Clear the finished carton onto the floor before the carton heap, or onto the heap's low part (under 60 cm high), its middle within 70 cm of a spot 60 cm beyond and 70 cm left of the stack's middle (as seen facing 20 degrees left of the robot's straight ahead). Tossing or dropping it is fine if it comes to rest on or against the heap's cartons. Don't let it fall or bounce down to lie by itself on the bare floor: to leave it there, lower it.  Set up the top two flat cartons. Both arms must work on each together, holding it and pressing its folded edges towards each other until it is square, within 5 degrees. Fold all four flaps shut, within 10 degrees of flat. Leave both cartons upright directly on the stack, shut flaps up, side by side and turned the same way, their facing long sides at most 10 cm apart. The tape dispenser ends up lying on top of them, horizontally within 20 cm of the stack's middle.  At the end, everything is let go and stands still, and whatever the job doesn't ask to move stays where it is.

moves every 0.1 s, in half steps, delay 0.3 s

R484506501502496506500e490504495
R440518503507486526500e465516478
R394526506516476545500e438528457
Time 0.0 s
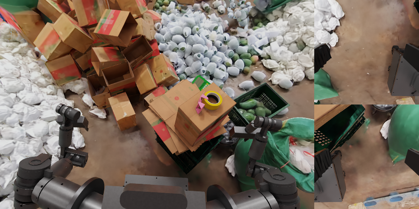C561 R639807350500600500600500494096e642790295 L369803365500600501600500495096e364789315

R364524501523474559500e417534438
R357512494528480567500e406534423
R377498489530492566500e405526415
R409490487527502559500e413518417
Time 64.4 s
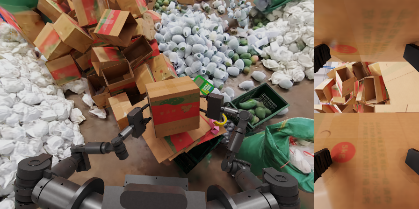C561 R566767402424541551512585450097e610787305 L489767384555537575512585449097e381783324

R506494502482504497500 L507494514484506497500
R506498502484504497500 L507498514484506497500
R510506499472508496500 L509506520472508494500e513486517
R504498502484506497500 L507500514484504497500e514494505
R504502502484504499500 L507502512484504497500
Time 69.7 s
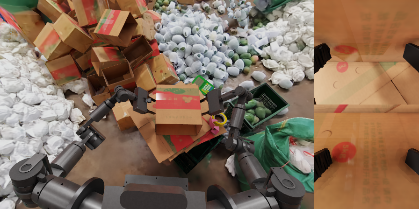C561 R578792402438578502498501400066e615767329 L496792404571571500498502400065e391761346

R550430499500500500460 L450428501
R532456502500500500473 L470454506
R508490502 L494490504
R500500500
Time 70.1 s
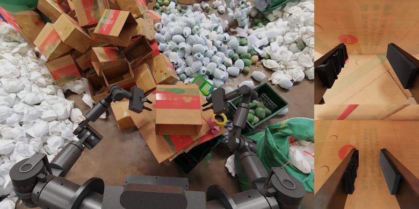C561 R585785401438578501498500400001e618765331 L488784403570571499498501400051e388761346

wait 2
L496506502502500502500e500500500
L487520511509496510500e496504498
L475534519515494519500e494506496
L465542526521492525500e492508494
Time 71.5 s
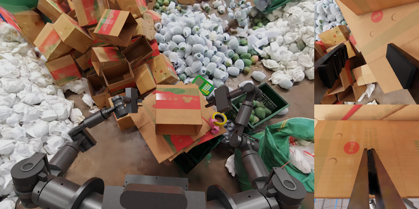C561 R586784402438578501498500400000e620763333 L470794418534578552501555416050e380766343

L502478492529502508500e487510491
L503482490520502505500e492508492
L504490492512502501500e494506494
L502498496e498502498
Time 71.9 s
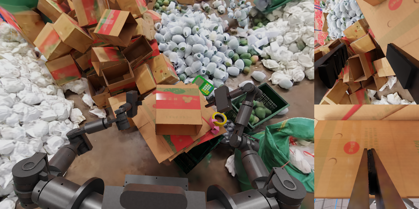C561 R586784402438578501498500400000e620763333 L470789418528565570496574433050e377768341

hold
hold
hold
hold
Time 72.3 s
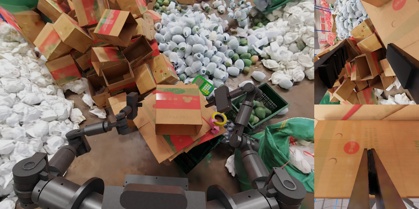C561 R586784402438578501498500400000e620763333 L470788417528563572495576436050e376769340

L502500500502500500500e500502498
L504498496508502502500e498506494
L507494486516504501500e491512488
L515490475522506501500e487518483
L522488465528508500500e487522479
L531484448532512498500e482524473
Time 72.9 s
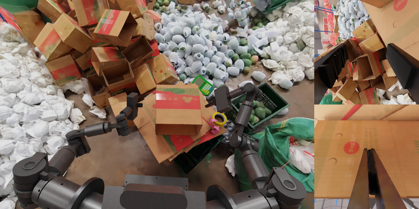C561 R586784402438578501498500400000e620763333 L471787416529558576494581441050e375770339

L538482430532518498500e480526469
L543480412532520494500e478528467
L546478395532522492500e478526467
L546476381530526492500e478526465
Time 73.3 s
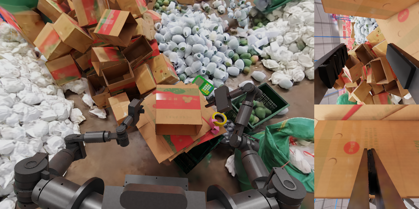C561 R586784402438578501498500400000e620763333 L478782405537538585490592463050e372775333

L543476373526528491500e478524465
L537478374521526489500e480520469
L530480382517524489500e482518473
L521484399514520491500e485514477
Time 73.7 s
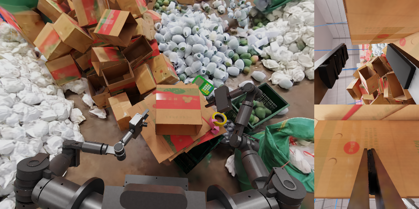C561 R586784402438578501498500400000e620763333 L488776380556514582493599488050e368780326

L512488423510516493500e489510483
L508494456504510496500e493506490
L503500484e500502496
L502500496
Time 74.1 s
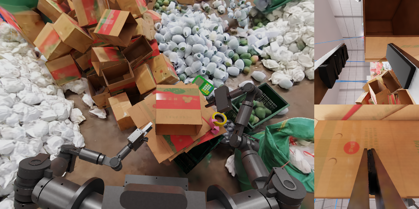C561 R586784402438578501498500400000e620763333 L493771357568501573499600499050e364783322

hold
hold
hold
L512498501
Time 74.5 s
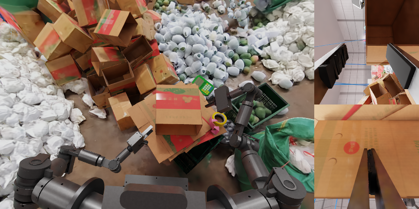C561 R586784402438578501498500400000e620763333 L493771356569501572500600499050e364784321

L522500507
L525500509
L527498509
L527498509
L525498509e524508491
L527498509e523508489
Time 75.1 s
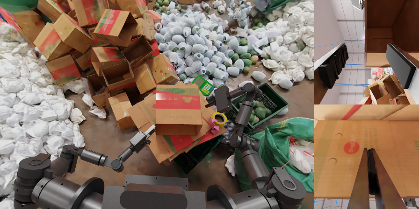C561 R586784402438578501498500400000e620763333 L499772357569501572500600499050e369784321

L516500505
L514498507
L521500513
L523500513
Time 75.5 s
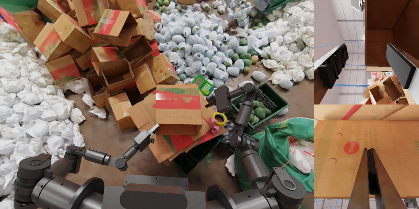C561 R586784402438578501498500400000e620763333 L504771359569501572500600499050e373785321

L523498513
L525498513
L523498513
L521498513
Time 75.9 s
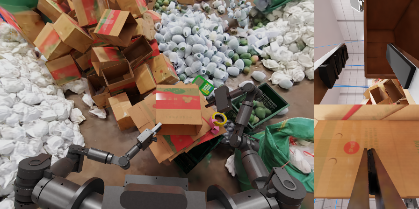C561 R586784402438578501498500400000e620763333 L508772361569501572500600499050e377784322

L515498509
L510498507
L513500511
L513500511
